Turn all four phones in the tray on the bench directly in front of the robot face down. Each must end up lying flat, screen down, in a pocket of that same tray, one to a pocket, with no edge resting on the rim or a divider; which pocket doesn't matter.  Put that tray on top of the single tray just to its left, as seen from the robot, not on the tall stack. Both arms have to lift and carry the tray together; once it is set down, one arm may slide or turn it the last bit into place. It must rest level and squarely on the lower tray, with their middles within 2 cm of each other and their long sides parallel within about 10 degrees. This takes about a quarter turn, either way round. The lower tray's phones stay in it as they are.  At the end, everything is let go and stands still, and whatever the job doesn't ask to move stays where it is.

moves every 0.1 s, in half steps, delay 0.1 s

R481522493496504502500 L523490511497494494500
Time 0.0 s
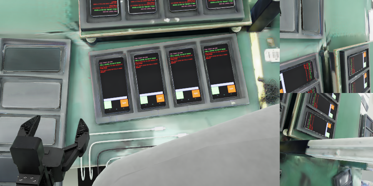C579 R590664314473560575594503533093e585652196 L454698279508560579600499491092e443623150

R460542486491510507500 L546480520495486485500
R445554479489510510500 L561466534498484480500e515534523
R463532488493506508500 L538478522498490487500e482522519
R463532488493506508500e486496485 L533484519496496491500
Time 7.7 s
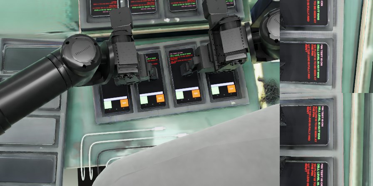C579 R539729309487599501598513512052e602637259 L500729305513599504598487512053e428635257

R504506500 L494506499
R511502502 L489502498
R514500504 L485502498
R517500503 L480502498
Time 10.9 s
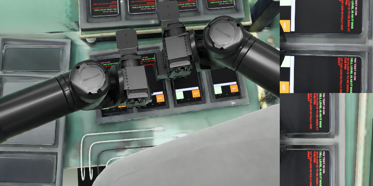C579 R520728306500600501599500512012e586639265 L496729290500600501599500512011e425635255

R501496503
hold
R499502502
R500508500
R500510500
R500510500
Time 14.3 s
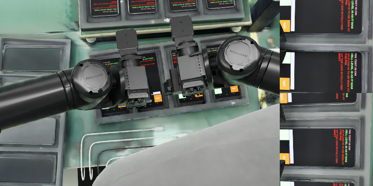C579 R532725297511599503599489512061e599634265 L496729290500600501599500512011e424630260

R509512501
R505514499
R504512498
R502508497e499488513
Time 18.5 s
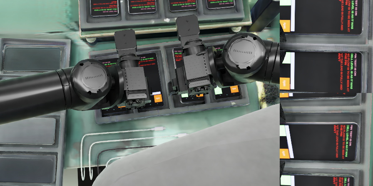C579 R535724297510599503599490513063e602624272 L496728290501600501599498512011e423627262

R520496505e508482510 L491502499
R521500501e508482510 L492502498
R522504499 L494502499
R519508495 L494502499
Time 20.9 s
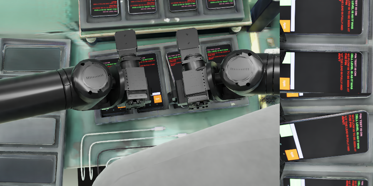C579 R535727291510599504599489512064e602622274 L496729290501600501599499512011e423626263

R513488517500500488492 L497500501
R512478523502500485487
R514472527503500483489e477478528 L499500502
R514472527502500485484e478472529 Le502492508
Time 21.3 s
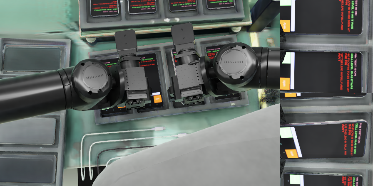C579 R535724293516599503598483512056e600621276 L496729290501600501599499512011e423626263

R517474531504500486488 L499500502e502492508
R519480530504502489484 L502500501
R521484527502502492488 L505502499
R516488521502500497486e497470517 L506500497
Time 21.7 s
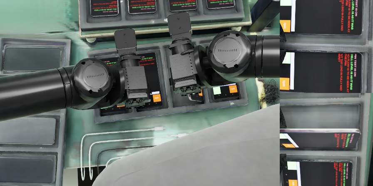C579 R537719298524597504596475511039e597616280 L496729290500600501599500512011e424625264

R516492521501500498491e499466518 L508500498
R512496514501498498495 L508500498
R510500511501498498492 L505500499
R510502506500498500493 L505500499
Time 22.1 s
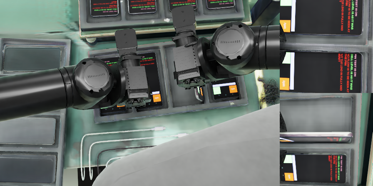C579 R540717301525597505596474511027e597611283 L496729290499600501599500512011e424625264

R511500509500500500495e498480511 L506502497
R509500508e495478513 L505500499
R503500506501500498477 L505500499
R493502500501498498477 L505500499
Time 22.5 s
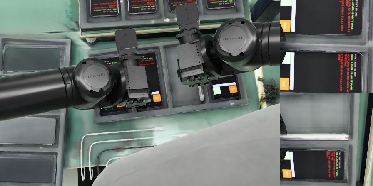C579 R542717302525597505596474511019e597609284 L496729290499600501599501512011e424625264

R490504501500500500486 L505500499
R495504501501500498490 L503500499
R501502503501500498491e488490509
R503502502501500498492e490488508
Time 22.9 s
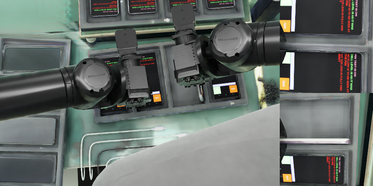C579 R539718302525597505596475511009e595609285 L496729290499600501599500512011e424625264

R505502503
R505502503
R506502501
R506502501
R503502502
R503502502
R503502502
R503502502
R503502502
R504502500
R504502500
R499494497499500506492
R494488494498500515492
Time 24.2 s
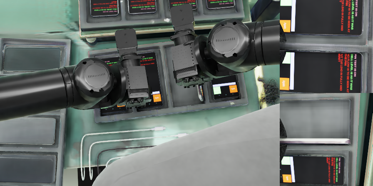C579 R539718302524597505596475511009e595608285 L496729290499600501599500512011e424625264

R477486491495500527492
R460486493495498536492
R455488497497498537492
R457492498497500537492
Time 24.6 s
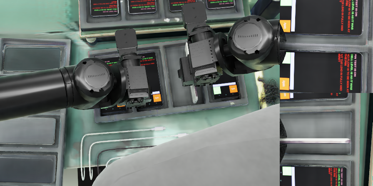C579 R534716301501600502599498511009e604606282 L496729290499600501599500512011e424625264

R462496494496500535492
R470498492496500530492
R476500493497498524492
R482502494498498520492
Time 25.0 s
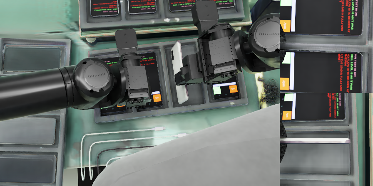C579 R528716300480598500597520511009e609606279 L496729290499600501599500512011e424625264

R489504498497500512492
R496506500
R494504499
R492502498
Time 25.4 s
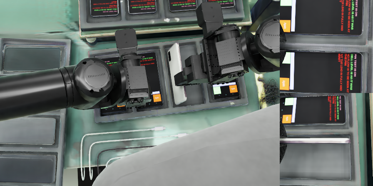C579 R528718300475597499596525511009e611607278 L496729290499600501599500512011e424625264

R492500505499498502514
R494498515499498502512
R503500527500500500517e493508500
R510502534501500498512e492506502
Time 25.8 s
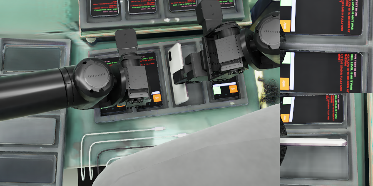C579 R528718302476597499596524511018e610607278 L496729290499600501599500512011e424625264

R511510529500500496515
R509514524501500494511
R507518516500498493515
R508524507501498491511
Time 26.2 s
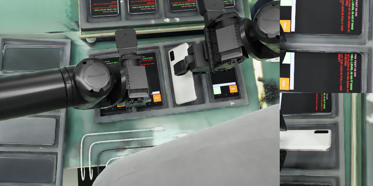C579 R532722308481598500598519511037e607608279 L496729290499600501599500512011e424625264

R502526504501498494513
R498526499499500497508
R495526497499500497510
R493524496499500497507
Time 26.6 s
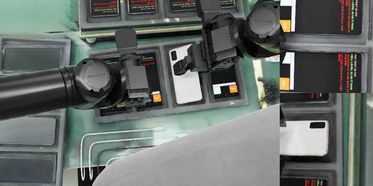C579 R534726309485599500598514511049e604610280 L496729290499600501599500512011e424625264

R496512495
R499502497
R504494498
R510486499
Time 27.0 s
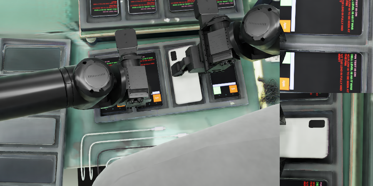C579 R534728309486599500598514511054e603611281 L496729290499600501599500512011e424625264

R509472496
R503462490e526494487
R525476482502498492507e528498484
R546494474502498485507
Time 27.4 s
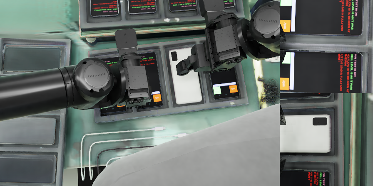C579 R537724308489599501599511511055e607609279 L496729290500600501599500512011e424625264

R534502478499500490506
R536502479500500488500
R550500478503500483500
R537500480500500488500
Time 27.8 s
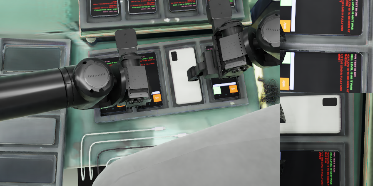C579 R547724304500600502599500511061e610608277 L496729290500600501599500512011e424625264

R528500484501500491500
R527500486501500491500e513508487
R527502486501500491500e513508487
R520500486500498493500
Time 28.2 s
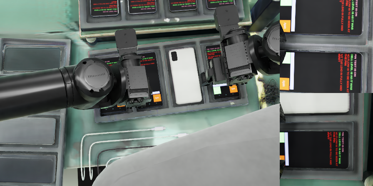C579 R556724302509600503599490511061e613609275 L496729290500600501599500512011e424625264

R512500488
R504506493
R498510496
R496512495
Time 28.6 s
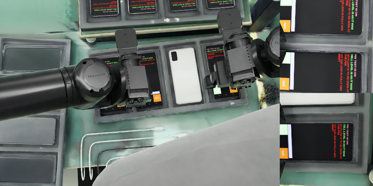C579 R559725301512599503599488511061e614609274 L496729290500600501599500512011e424625264

R493512496
R493510496
R492510498
R494512499
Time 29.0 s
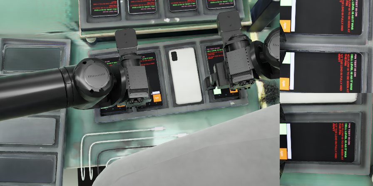C579 R559727300512599503599488512061e614610274 L496729290500600501599500512011e424625264

R494508499
R494502499
R492500498
R492500498
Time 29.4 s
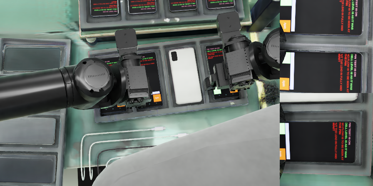C579 R559728300512599503599487512061e613610274 L496729290500600501599500512011e424625264

R494500499
R496500500
hold
hold
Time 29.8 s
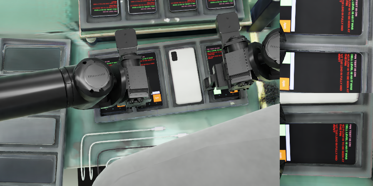C579 R558728300512599503599488512061e613611274 L496729290500600501599500512011e424625264

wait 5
R497502501501502498500
R496506500
R497508498
R503508499
R506506501
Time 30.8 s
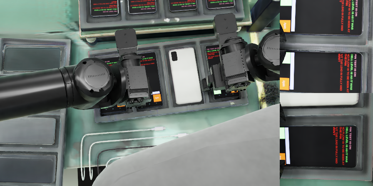C579 R557729300512599503599488511061e612612274 L496729290500600501599500512011e424625264

R509504501
R509504501
R508506498
R508508498
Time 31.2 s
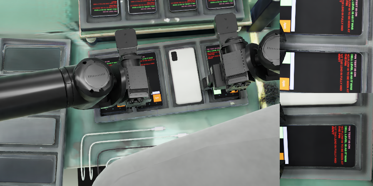C579 R558730300512599504599488511061e612612274 L496729290500600501599500512011e424625264

R506508497
R511506497 L499500497
R515504497 L497500498
R520502498 L495500497
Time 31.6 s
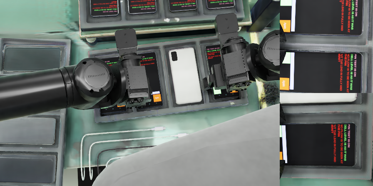C579 R558731301511599504599488511062e612612274 L496729290500600501599500512011e424625264

R522500499 L492500498
R520498498 L492500498
R520496498 L492500498
R518496497 L492500498
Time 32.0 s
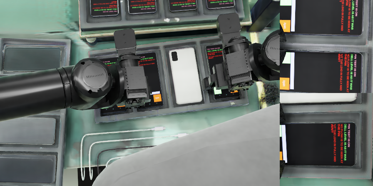C579 R558730300510599504599489511063e613611274 L496729290501600501599499512011e423625264

R517494498 L491500499
R517492498 L491502499
R519492500 L493502500
R519490500 L493500500
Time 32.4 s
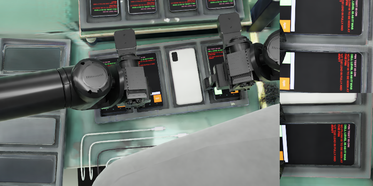C579 R558729300510599504599489511063e614611274 L496729290501600501599499512011e423625264

R519490500 L494500499
R520490502 L494500499
R520490502 L495502501
R521488503 L495502501
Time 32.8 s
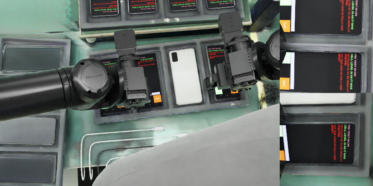C579 R559727300510599503599490511063e615610273 L496728290501600501599499512011e423625264

R521488503 L495502501
R521488503 L495502501
R522490502 L495502501
R522492502 L495502501
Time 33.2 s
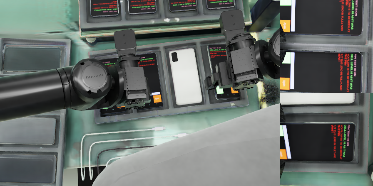C579 R559725300510599503599490511063e616609273 L496728290501600501599499512011e423625264

R521492503 L495502501
R522496499 L495502501
R519502495 L495502501
R518504492 L495502501
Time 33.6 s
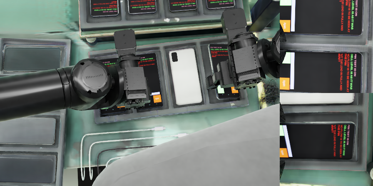C579 R559724300510599503599490511063e616608273 L496728290501600501599499512011e423625264

R520506489 L496502500
R520506486 L497500501
R518508485
R517510482
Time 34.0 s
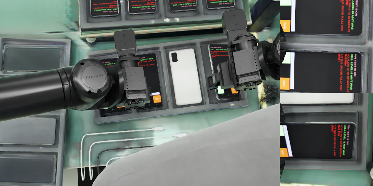C579 R559723300510599505599490511063e617608272 L496729290501600501599499512011e423625264

R517510480e507512488
R517510480e507512488
R517510480 L499500502
R517510480 L501500503
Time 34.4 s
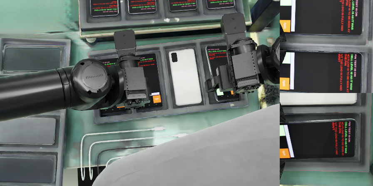C579 R559724298510599505599490511063e617610271 L496729290501600501599499512011e423625264

R518510481
R518510481
R520510482
R518512481
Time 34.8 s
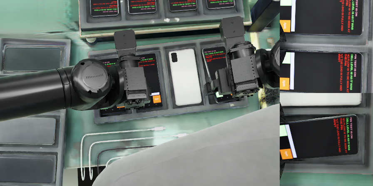C579 R558725296510599505599490511063e618610270 L495729290500600501599499512011e423625264

R518514481
R520514482
R519514483
R518516485
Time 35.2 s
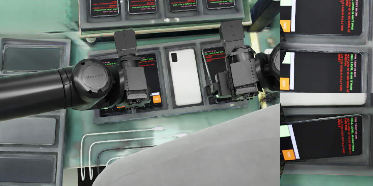C579 R558726295510599504599490511064e618611270 L495729290500600501599500512011e423625264

R520516486
R516508496
R515502506
R513494513500502493492
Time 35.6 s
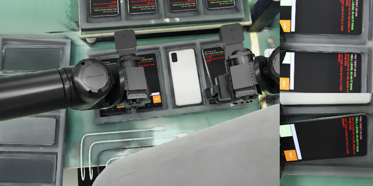C579 R559728293510599504599489511064e617612270 L495729290500600501599500512011e423625264

R513484517500500488492
R514474524502500485488 L502500501
R514470527503500483490
R515470525502500485485 L503500502
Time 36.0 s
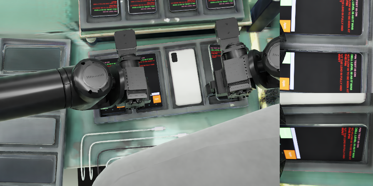C579 R559724296517599503598483511055e615611272 L496729290500600501599500512011e423625264

R518470529503500488488 L503500499
R521476531503502490484 L504500500
R521480527502502492488 L504500500
R520486521500500496486 L505500499
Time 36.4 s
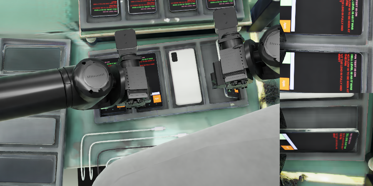C579 R562719300524597504596475510039e613609275 L496729290500600501599500512011e424625264

R518490520501498498491 L507500500
R512494514501500498494 L507500500
R514498511501500498492 L504500500
R516500509500500500493 L504500500
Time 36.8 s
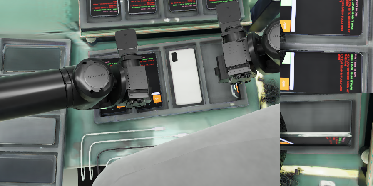C579 R564718303525597505596474510027e614608275 L496729290499600501599500512011e424625264

R516500509498500499495 L504500500
R514498508 L505500499
R504498505501500498477 L507500500
R497500501500500500477 L507500500
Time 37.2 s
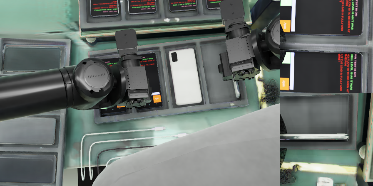C579 R566718304526597504596474510018e614607275 L496729290499600501599501512011e424625264

R493502500500500500486e491492511 L504500500
R499502502501500498492e491490511 L504500500
R503502502501500498492 L505500499
R503502502501500498492 L505500499
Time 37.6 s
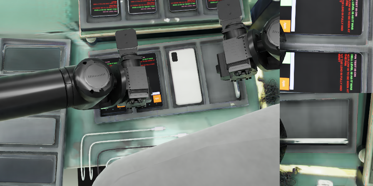C579 R564718304525597505596474510009e613606276 L496729290499600501599501512011e424625264

L505500499
L504500500
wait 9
R497494498498500508492
R492488493498500515492
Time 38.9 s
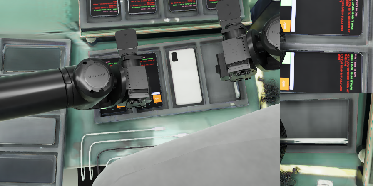C579 R564718304525597505596475510009e613606276 L496729290499600501599501512011e424625264

R476486493497500528492
R466486494496498535492
R469490501498500536492
R468494500498500536492
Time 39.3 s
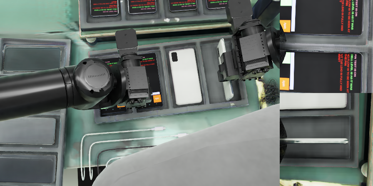C579 R556716303500600502599500511009e619604272 L496729290499600501599501512011e424625264

R476498497496500530492
R480502498496500526492
R488504500497500521492
R497506498497500517492
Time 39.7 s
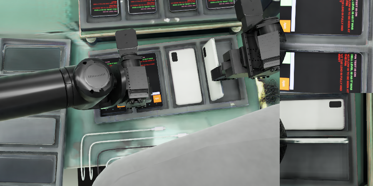C579 R550716302478598500597521511009e623603269 L496729290499600501599501512011e424625264

R503508499499500509492e508510486
R501508498e503512490
R499506497
R502504497
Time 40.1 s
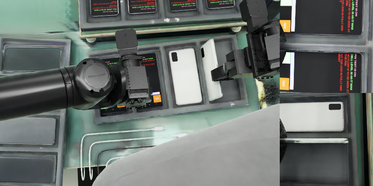C579 R551718303475597500596525510009e624604267 L496729290499600501599501512011e424625264

R501500505499500502514
R501498514499500502512
R512502528499500497517
R518506536500500496512
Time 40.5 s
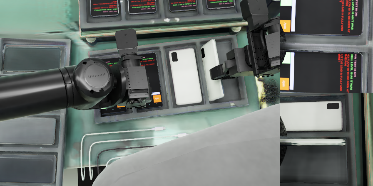C579 R551718304474597499596526510018e623605268 L496729290499600501599501512011e424625264

R521510536501500494515
R521514527501500491511
R519522516500498488515
R517528507500498488511
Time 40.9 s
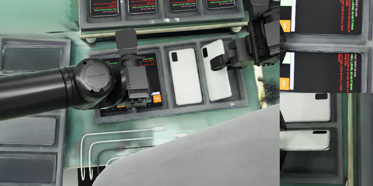C579 R555721311480598500598520510037e620606271 L496729290499600501599501512011e424625264

R511528502501500491513
R511530497501500494508
R506530497500500496510
R505528496499500495507
